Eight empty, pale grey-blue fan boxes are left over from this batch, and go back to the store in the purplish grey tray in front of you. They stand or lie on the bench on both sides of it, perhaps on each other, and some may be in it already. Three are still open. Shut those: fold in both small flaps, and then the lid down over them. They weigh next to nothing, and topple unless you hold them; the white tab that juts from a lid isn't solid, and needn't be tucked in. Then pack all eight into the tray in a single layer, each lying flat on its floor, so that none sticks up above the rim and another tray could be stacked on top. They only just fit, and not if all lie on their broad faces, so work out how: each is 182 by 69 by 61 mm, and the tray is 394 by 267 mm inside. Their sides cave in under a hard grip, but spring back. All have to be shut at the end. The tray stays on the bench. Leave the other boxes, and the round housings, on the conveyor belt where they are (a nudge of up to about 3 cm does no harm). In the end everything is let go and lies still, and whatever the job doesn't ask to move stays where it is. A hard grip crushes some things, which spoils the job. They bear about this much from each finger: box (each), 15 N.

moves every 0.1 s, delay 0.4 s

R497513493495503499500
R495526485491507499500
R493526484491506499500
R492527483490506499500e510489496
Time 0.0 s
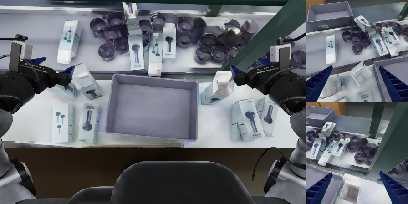C576 R584635320479557580597500526104e612637223 L428638319524559577596498472103e399639222

R493529482488508498500e514482499
R496522486491505497500
R495518488492504498500
R496519487490506499500e509483506
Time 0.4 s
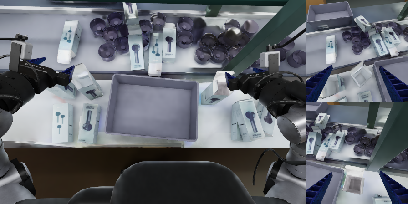C576 R583644315486566574599502517104e612637223 L428638319524559577596498472103e399639222

R496517488491505499500e513478506
R499511492495503498500
R499509493496503499500
R499508493495503499500e508483504
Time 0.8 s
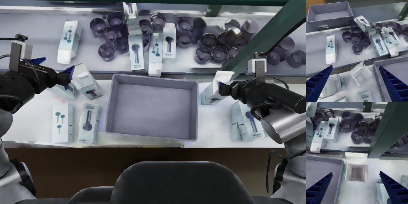C576 R581653309494576564600502506104e615633224 L428638319524559577596498472103e399639222

R498508494495503499500e511478504
R500507496496502499500
R499506496497501500500
R500505496498502500500e507484501
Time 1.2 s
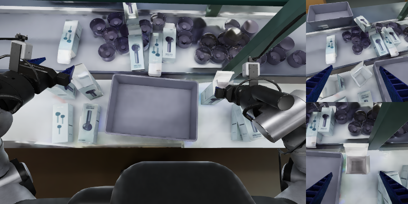C576 R580658305499582558600501500104e618627226 L428638319524559577596498472103e399639222

R500505496498502500500e508479502
R501505496497501499500
R499505496497501499500
R500503498
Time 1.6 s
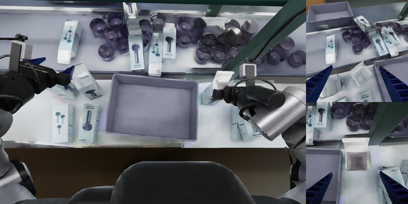C576 R579661303501585553600501497104e620622227 L428638319524559577596498472103e399639222

Re504488501
Re504488500
hold
hold
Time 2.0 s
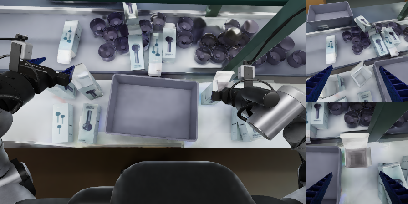C576 R579663301503586550600500495104e622617228 L428638319524559577596498472103e399639222

hold
hold
hold
R500511507 L515498497501506502495
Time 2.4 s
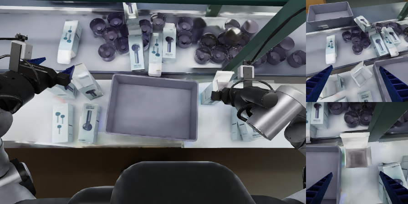C576 R579663301503586550600499495104e623615228 L428638319524559577596498472103e399639222

R500522513 L530496494502512505495
R500519509 L525496495502510504494
R500519510499500500495 L524499494502510504494
R501523515500500500495 L531501492502513505494
R501519510500500500494e496506502 L526500493502510503494
R501518510500500500494 L525502492502510503494
R501522514500500500494 L531506489502513505494
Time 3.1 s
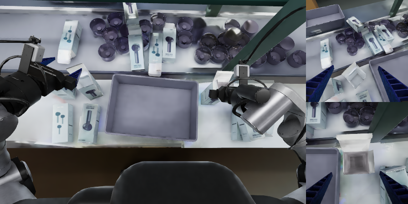C576 R579670306503586550600499495103e621618229 L437637317531559575591504460096e399639223

R500520510499500501494 L525505491501510504494
R500509503500500500494 L525506490501510503494
R501501501500501500494 L530509487502513504494
R499500499500500500494 L525508489502510503494
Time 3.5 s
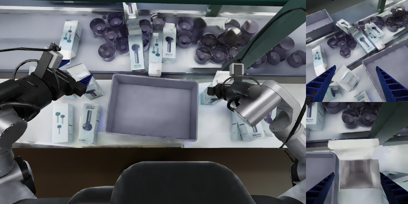C576 R580678311503586551600499495094e619622230 L448638314539559571583511445088e400639224

R500500500500500500494 L524509488502510503500
R500500500500500500494 L528512485502513505500
R500500500500500500494 L524510487501510504500
R500500500500500500494 L523509486502510503500
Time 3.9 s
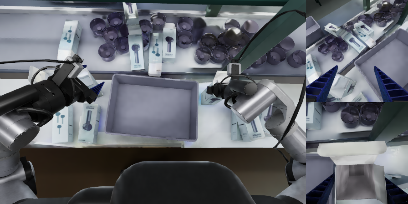C576 R580682313503586550600500495086e618624231 L459641309547560565573517433079e401640225

R500500500500500500494 L527510483503513504500
R500500500500500500494 L521509486502510503500
R500500500500500500494 L522508486502511503500
R500500500500500500494 L527510483503513504500
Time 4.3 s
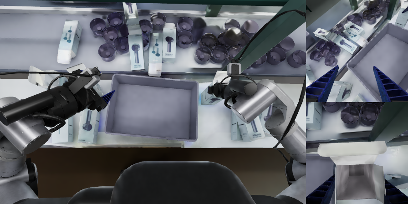C576 R580682313503586550600500495077e618624231 L469645304553561559560522423077e402641225

R500500500500500500494 L520506487502509503500
R500500500500500500495 L520504486503510503500e499498504
R500500500500500500495 L525505482504515505500
R500500500500500500507 L517504488502510503500
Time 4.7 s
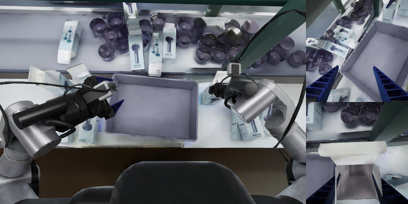C576 R580682313503586550600500495070e618624231 L479649297559562552545528415077e403642224

L517502488503509503500
L524502483504514504500
L517501488502510502500
L505500497
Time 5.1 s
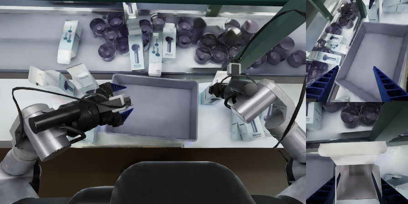C576 R580682313503586550600500495069e618624231 L487651291563563544529534410077e403642227

hold
hold
R500486500
R500472500
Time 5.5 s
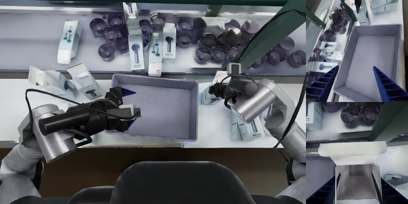C576 R580682313503586550600500495069e618624231 L494652286566564538516538409077e404642230

R503462505503499504500
R505463506505497508500
R508465506505497509500
R502466504505497510500
R497464503506498512500
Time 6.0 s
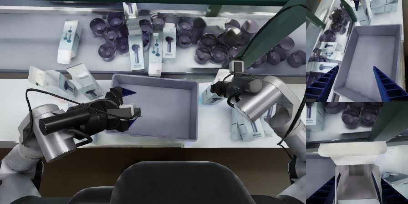C576 R580675312501587550600501496069e619621231 L494652286567564538515538409077e405642230

R497473502504498509500
R490476500505497509500e500506491
R481474497506496513500e499512489
R485482498504497510500
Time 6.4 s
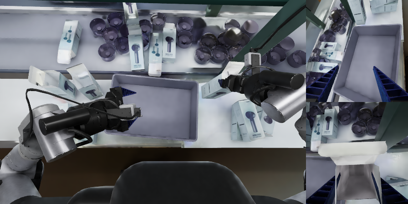C576 R580660314485582555599517501069e624615226 L494652286567564538515538409077e405642230

R483487497503498509500
R473485494504496512500
R478488495504497509500
R477493494504497509500
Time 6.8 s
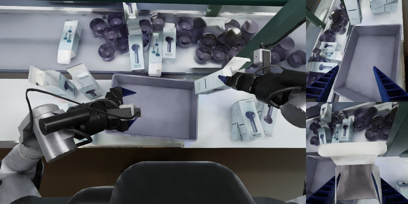C576 R574650313470575559595532508069e624617221 L494652286567564538515538409077e405642230

R469494492504496511500
R473495492503496510500
R472497491503496509500
R468500490503496510500
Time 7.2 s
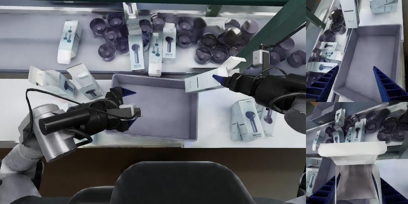C576 R565646311457566561589544514069e623622218 L494652286567564538515538409077e405642230

R469502490503495510500
R470505490502495510500
R467507488502495511500
R467508487502495510500
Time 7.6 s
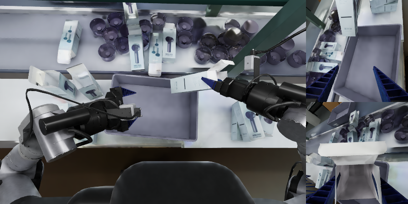C576 R553644308445556562580556521069e619629215 L494652286567564538515538409077e405642230

R469510487502495510500
R469511488502495510500e478524487
R472512488501495510500e478521488
R483508493501497506500
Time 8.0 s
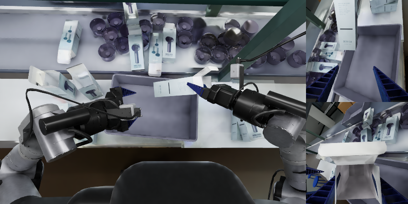C576 R540646304433544559569567529069e613638211 L494652286567564538515538409077e405642230

R487508495500498505500
R486507495501497505500
R487508494500497505500
R490507495500498504500
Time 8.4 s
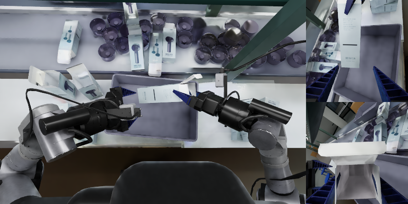C576 R528650299423533555557574536069e606646206 L494652286567564538515538409077e405642230

R492506496500499503500
R494504497500499502500
R495503498500499502500
R495503498
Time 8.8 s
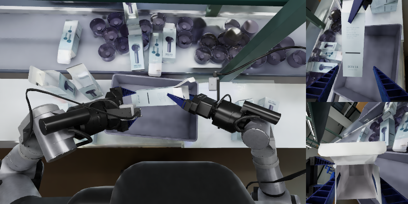C576 R522653297419527552551577539069e602649204 L494652286567564538515538409077e405642230

R495503498500499502500
R495503498
R496503498500499502500
R497502499
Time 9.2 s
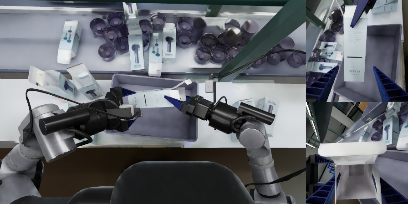C576 R520654296418524551548578540069e600651202 L494652286567564538515538409077e405642230

hold
hold
hold
hold
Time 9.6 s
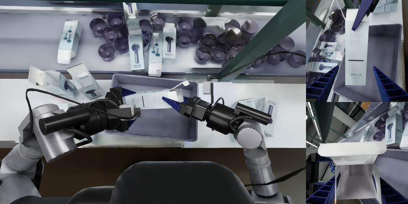C576 R518655295416522550545579541069e598652202 L494652286567564538515538409077e405642230

L509508504501500500500
L517517509
L521519510501501500495
L521519511501500500495
L513511506500500500494
L504503500500501500494
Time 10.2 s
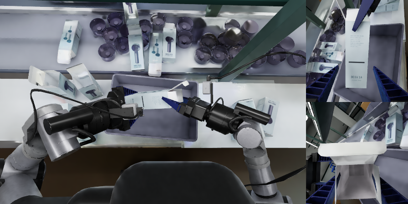C576 R518656295416522550545579541069e598652202 L496654288566564539516539409077e406643230

L500499501501500500494
L500500500500500500494
L500500500500500500494
L500500500500500500494
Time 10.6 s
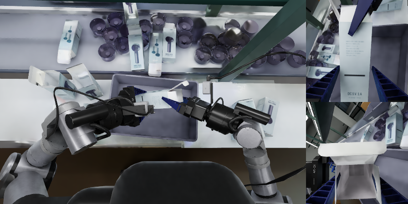C576 R518656295416522550545579541069e598652202 L503660291566564539515539409070e412647232

L500500500500500500494
L500500500500500500494
L500500500500500500495
L500500500500500500495
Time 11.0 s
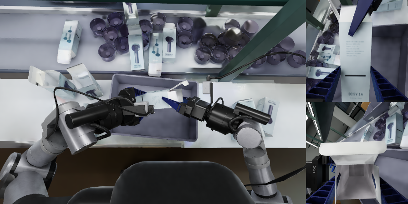C576 R518656295416522550545579541069e598652202 L503660291566564539515540409062e412647232

R500500500500500500514 L500500500500500500507
R500499500500500500510
hold
hold
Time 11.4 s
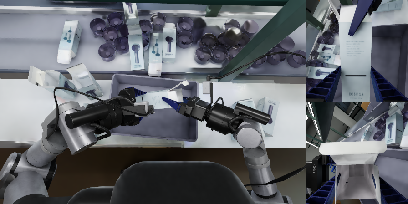C576 R518656295416522550545579541069e598652202 L503660291566564539515540409061e412647232

hold
hold
R506498498496494497500
R511497496493488493500
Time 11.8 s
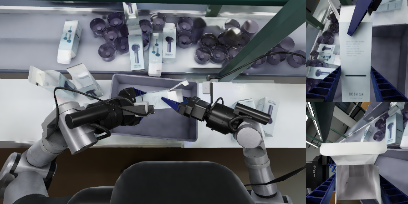C576 R518655295416522550545579541080e599651203 L503660291566564539515540409061e412647232

R515495500494487492500
R513495499494487492500
R514495499493488492500
R513495499493487493500
R513496498493486493500
R513496498493487492500
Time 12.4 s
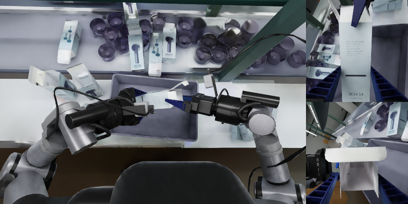C576 R521654293411533533545579542080e606645214 L503660291566564539515540409061e412647232

R507497500496493495495
R501499501499498499495
R500502499499500500494
R500501500499500500494
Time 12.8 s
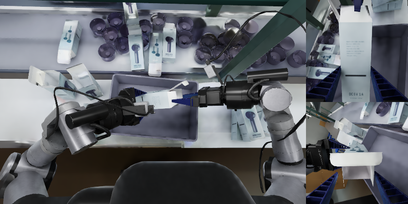C576 R527652292411545511545579542080e610637228 L503660291566564539515540409061e412647232

R500501500499500500494
R499501500500500500494
R499501499500500500494
R499501499500500500494
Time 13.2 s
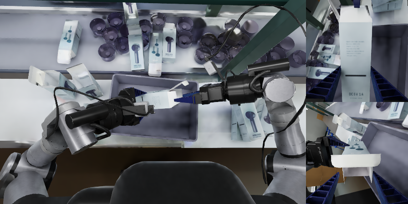C576 R528652292412548506545578542074e610635233 L503660291566564539515540409061e412647232

R499501500500500500494
R499500500500500500494
R499500500500500500494
R499500500500500500494
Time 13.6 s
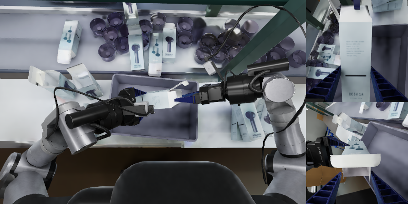C576 R528652292412548506546578542064e610635233 L503660291566564539515540409061e412647232

R499500500500500500494
R499500500500500500494
R496502501500500500494
R494504501500500500494
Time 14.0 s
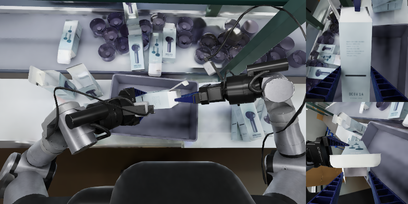C576 R528652292412548506546579542055e610635233 L503660291566564539515540409061e412647232

R493504500500500500494
R493504500500500500494
R495502500500500500494
R498501500500500500494
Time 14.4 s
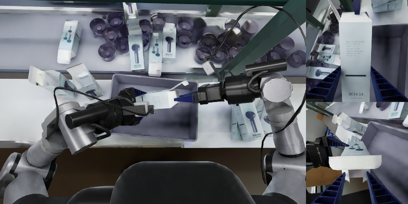C576 R526653292412548506546578542046e609635233 L503660291566564539515540409061e412647232

R499500500500500500494
R499500500500500500494
R512493500
R526485500
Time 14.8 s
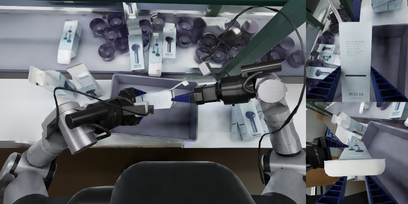C576 R524654292412548506546578542038e609636234 L503660291566564539515540409061e412647232

R531484502
R528483507
R528480512
R522482512
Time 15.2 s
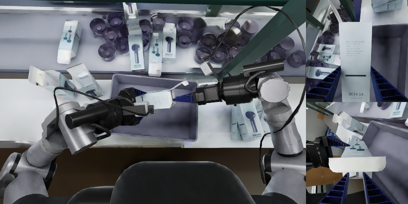C576 R527652291412547506545579542031e609635234 L503660291566564539515540409061e412647232

R508485520
R498486529
R495487530
R485497523
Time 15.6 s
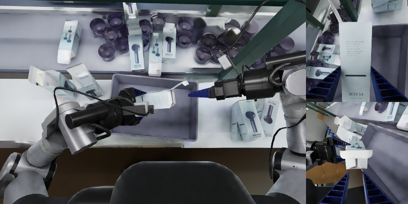C576 R538644294412548506545579542031e613629235 L503660291566564539515540409061e412647232

R474506518
R479507510
R492509490
R499514475
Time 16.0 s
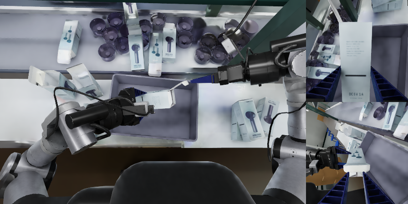C576 R538639304412548506546578542031e610625243 L503660291566564539515540409061e412647232

R501513477
R500513476
R501514473
R501511480
